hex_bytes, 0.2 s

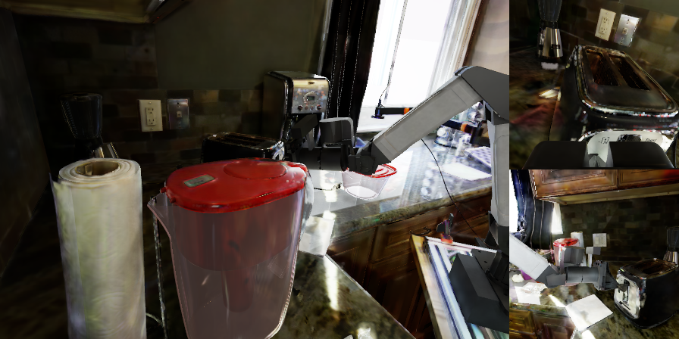R 75 283 713, -79 20 57, 54 -21 82, 0. Camera 401, 1 37 93, 100 -4 0

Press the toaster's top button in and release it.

8037F97FE7FD7FE7F9FFF
